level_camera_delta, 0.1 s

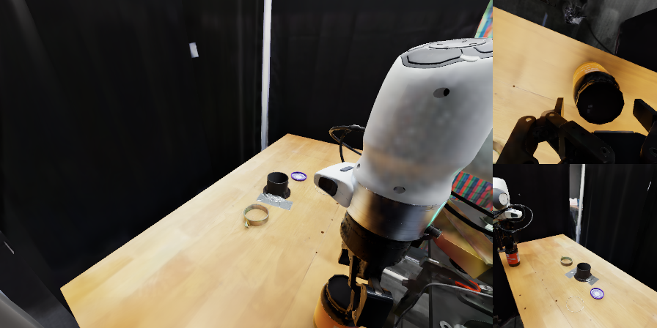R 164 345 183, 0 100 0, -27 0 -96, 84. Camera 478, -1 50 87, 100 1 0

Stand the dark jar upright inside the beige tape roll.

R496539497499516500499
